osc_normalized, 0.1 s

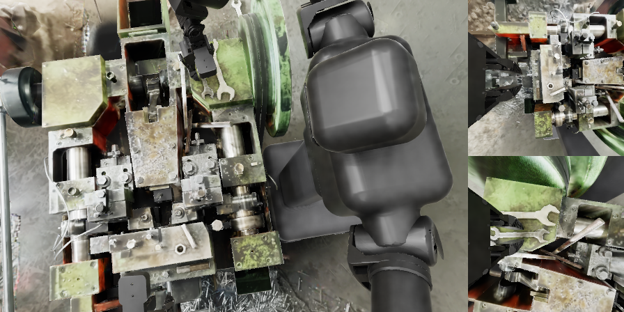R 317 -340 16, -3 10 -99, 98 20 -1, 25. L 482 290 141, -2 -21 -98, -100 8 0, 26. Camera 290 164 913, -4 -24 -97, -99 15 0

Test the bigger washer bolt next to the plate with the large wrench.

[-0.002, -0.002, 0.041, 0.000, 0.000, 0.000, 0.45, 0.000, 0.000, 0.000, 0.000, 0.000, 0.000, 0.45]
